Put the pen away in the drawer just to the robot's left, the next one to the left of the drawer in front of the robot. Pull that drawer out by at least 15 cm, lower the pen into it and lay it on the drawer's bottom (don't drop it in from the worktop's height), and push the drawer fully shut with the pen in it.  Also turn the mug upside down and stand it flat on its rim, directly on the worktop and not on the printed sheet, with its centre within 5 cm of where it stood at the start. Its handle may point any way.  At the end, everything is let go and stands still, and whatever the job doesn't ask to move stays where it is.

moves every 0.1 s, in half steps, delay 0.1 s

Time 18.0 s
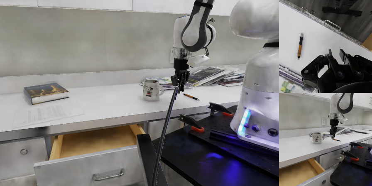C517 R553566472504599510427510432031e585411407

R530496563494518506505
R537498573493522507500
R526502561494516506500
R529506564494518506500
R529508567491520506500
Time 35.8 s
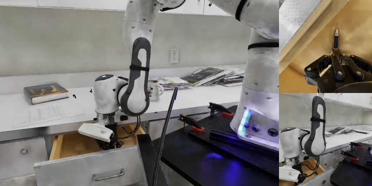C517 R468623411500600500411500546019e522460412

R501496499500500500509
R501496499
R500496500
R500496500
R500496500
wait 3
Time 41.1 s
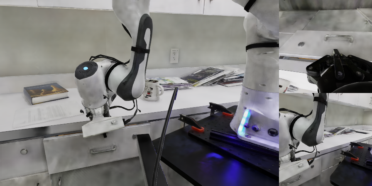C517 R462600420502589546404515476000e523445390

R474514542504496496499
R472514543504496496499
R472514543503496497499
R474514539501496496499
R477514534501494496499
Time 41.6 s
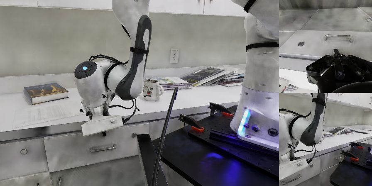C517 R461600423502589546404515476000e523445391

R477514528501494496499
R480516522501496496499
R480516520501496496499
R480516520501496496499
R483516520
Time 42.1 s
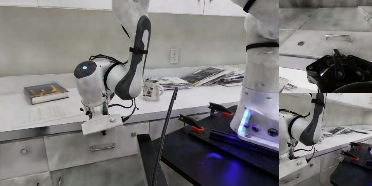C517 R460600425502589546405516474000e522446392

R487512515
R493508510
R496502507
R497496508
R498494510
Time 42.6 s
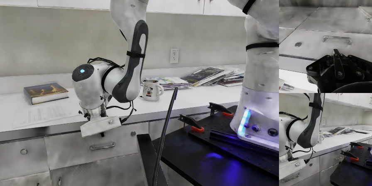C517 R458602425503589546405517473000e521448393

R500494508
R500494508
R500494508
R500494508
R500494508
R500494508
R500494508
R507474485
R516456462501500501499
R523410455500496503515
R532368450497490503515
R552342458494486503526
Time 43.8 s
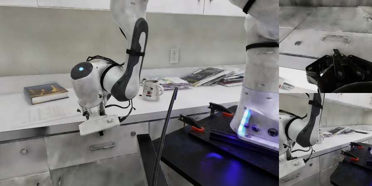C517 R457597424501589546405516472012e524444392

R557370464496490501518
R574374473493490501514
R596394496492490500512
R613404516489486500500
R617420529487486501507
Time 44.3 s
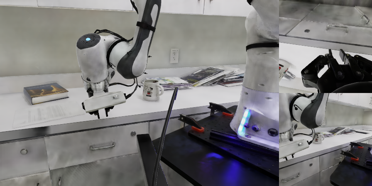C517 R462577427497589546407515465033e536429392

R614434534487486504500
R608446531489486505500
R586460508490488504500
R582464504490488504500
R581462505491488506500
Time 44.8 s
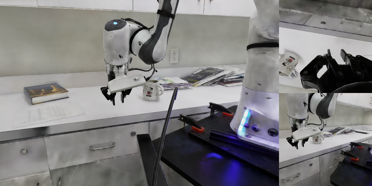C517 R477569440494591542410513459037e549420397

R585460515491488506500
R573464507491490506500
R575462508491490506507
R575462508491488506507
R580460514491488506506
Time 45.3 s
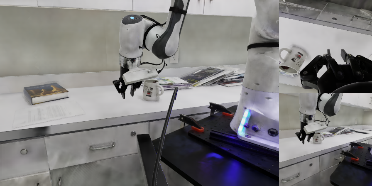C517 R487564449491591540412511455044e557416399

R569464502491490506500
R571464504491488506500
R571462504490488507500
R576460510490486507500
R564466500491490508500
